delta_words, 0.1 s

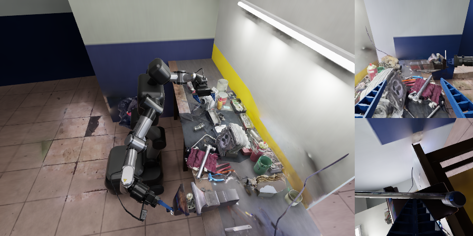R -31 977 322, 88 21 -42, -6 94 34, 0. L 202 748 942, 17 0 -99, -99 1 -17, 100. Camera 1060, 0 70 72, 100 0 0

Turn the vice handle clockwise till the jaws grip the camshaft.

R right 2 down 7 near 14 cw 2 tipleft 1 L right 0 open 1
